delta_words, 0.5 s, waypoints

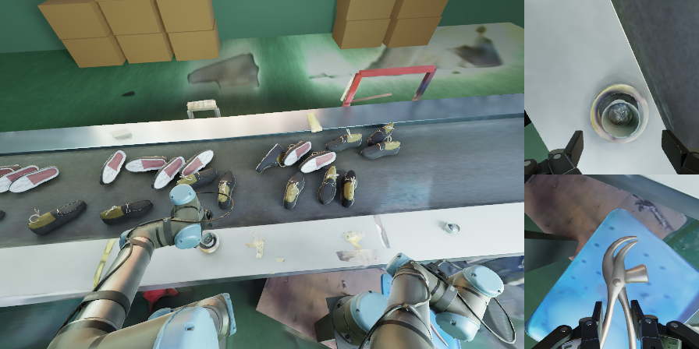R 560 947 142, 0 100 0, 90 0 44, 36. L -269 891 390, 0 100 0, 33 0 94, 88. Camera 978, -2 78 63, 100 3 0

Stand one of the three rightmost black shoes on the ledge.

R right 0 tipaway 0 close 36 L right 75 up 34 away 122 cw 32
